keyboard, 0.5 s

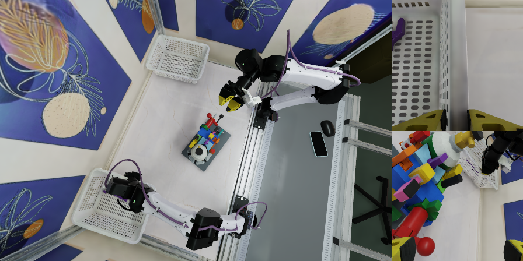R 119 566 239, -62 37 -70, -59 -80 9, 59. L -348 737 -71, -61 78 17, 28 1 96, 15. Camera 847, -1 97 23, 100 1 0

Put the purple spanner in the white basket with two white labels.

L> f1 w1 z37
